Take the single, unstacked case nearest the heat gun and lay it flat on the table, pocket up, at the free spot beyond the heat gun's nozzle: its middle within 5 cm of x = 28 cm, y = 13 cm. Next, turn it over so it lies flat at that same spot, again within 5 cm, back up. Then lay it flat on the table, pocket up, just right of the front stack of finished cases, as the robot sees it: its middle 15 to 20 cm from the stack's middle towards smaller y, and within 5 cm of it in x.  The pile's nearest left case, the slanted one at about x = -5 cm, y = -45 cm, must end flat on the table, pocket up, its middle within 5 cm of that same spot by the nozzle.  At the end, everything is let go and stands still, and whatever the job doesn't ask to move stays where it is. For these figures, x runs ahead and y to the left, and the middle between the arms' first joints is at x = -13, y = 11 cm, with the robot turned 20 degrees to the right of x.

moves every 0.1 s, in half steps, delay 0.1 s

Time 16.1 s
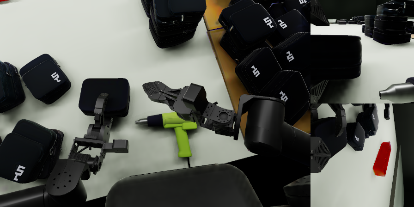C576 R489650299421541545550500587000e615634236 L457682297510537592498593463101e384622204

R408530534 L501512482480500505505
R392530537500498500500 L499506480484502503500
R392538537498498498500 L499506478488502501500
R408540530 L496506466492500502500
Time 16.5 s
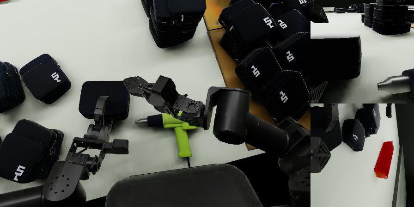C576 R473656305422543545550500587000e600643243 L457684294509547588496588453106e384621205

R425538526 L496500458
R451540518 L496504454
R467540512 L496502458
R482538509 L495504474
